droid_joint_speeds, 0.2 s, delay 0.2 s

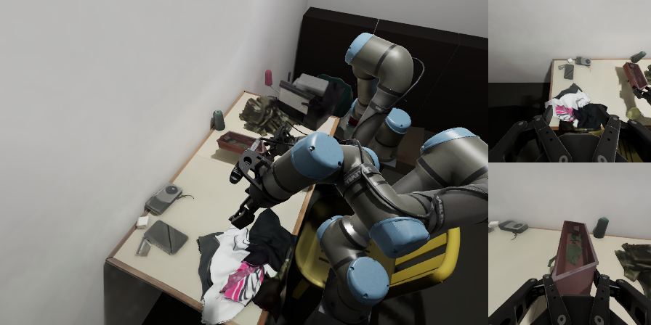R joints -25 -119 -131 15 41 41, 527 -53 97, 86 1 -51, 7 -99 9, 68. L joints -46 -54 -109 -85 71 39, 378 445 441, 51 0 -86, 1 -100 0, 87. Camera 208 775 1050, 28 -58 -76, -90 -43 0

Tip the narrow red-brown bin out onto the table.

[0.01, 0.00, 0.00, -0.01, 0.00, 0.02, 0.68, 0.00, 0.00, 0.00, 0.00, 0.00, 0.00, 0.00]
